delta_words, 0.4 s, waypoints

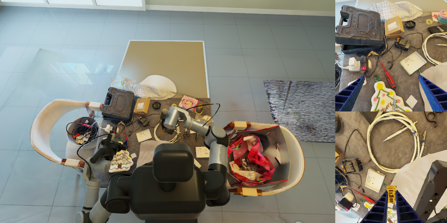R -36 1207 499, -15 97 17, 64 23 -74, 16. L -341 1175 427, 19 59 79, 97 1 -24, 103. Camera 1401, -1 88 47, 100 1 0

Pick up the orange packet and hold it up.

R left 16 away 7 cw 1 close 16
